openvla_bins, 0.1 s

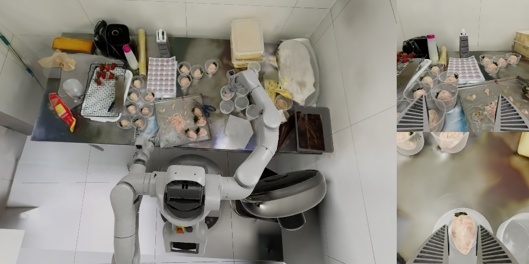R 199 -281 1436, -12 0 99, 95 -31 11, 51. L -294 -29 1218, 4 -78 63, 100 6 2, 119. Camera 1334, 2 -30 -95

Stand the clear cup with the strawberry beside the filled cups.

126 128 117 133 131 129 35 128 128 128 128 128 128 253
